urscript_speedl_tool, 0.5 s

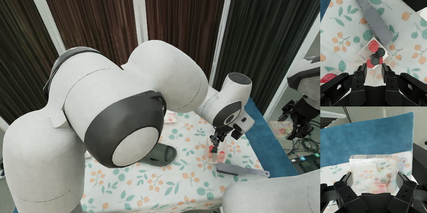R 469 626 466, -23 97 2, -7 0 -100, 77. L 224 693 462, 0 100 0, -75 0 -66, 29. Camera 821, -2 72 69, 100 3 0

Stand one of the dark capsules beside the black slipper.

speedl(in_tool([0.000, 0.000, 0.000, 0.00, 0.00, 0.00]), a=5) # right
rq_move(145) # right
speedl(in_tool([0.002, -0.002, 0.046, -0.12, -0.12, 0.02]), a=5) # left
rq_move(167) # left
